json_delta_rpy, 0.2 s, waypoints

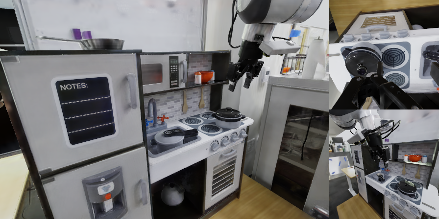R 504 -221 225, 27 -6 -96, 13 99 -3, 73. Camera 157 332 342, 80 -51 -30, -55 -84 -4

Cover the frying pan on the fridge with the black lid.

{"arm": {"position": {"x": 41.5, "y": -45.3, "z": -28.7}, "rotation": {"roll": 0.0, "pitch": -0.7, "yaw": -0.3}, "grip": 0.76}}
